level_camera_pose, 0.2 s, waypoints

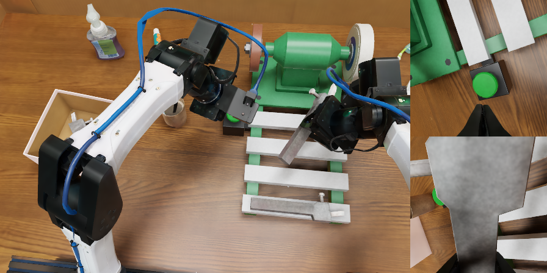R 176 671 324, -46 82 34, 70 57 -43, 24. L 15 675 387, 43 89 16, -43 35 -83, 0. Camera 846, -5 91 42, 100 6 0
R544668331454582534570557457024 L504669347543589516457535417000

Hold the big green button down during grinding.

R554672331471592527584538461000 L506677353522596514460522411000
